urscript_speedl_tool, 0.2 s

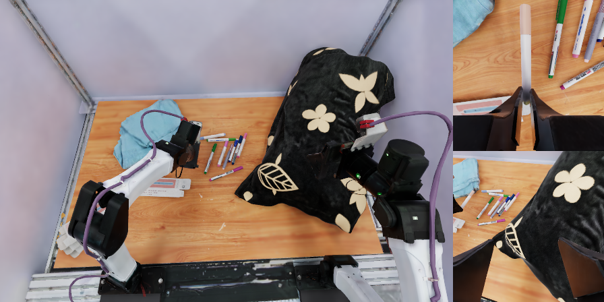R 266 569 314, -34 39 86, 94 13 31, 88. L -121 820 413, 9 86 51, 98 0 -18, 12. Camera 902, 1 87 49, 100 -1 0

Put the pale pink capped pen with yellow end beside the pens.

speedl(in_tool([0.000, 0.000, 0.000, 0.00, 0.00, 0.00]), a=5) # right
rq_move(0) # right
speedl(in_tool([-0.035, 0.031, 0.115, -0.09, 0.00, 0.18]), a=5) # left
rq_move(255) # left
